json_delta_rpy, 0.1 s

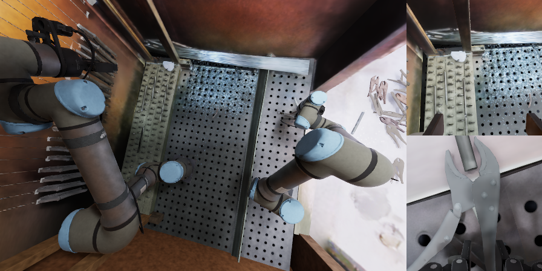R 575 -349 66, 0 -14 -99, -98 20 -3, 30. L 370 546 718, 48 0 -88, 2 -100 1, 87. Camera 186 61 1165, 7 17 -98, 27 -95 -14

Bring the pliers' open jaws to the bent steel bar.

{"right": {"position": {"x": -1.4, "y": -2.3, "z": -1.4}, "rotation": {"roll": 0.0, "pitch": 0.2, "yaw": 0.4}}}
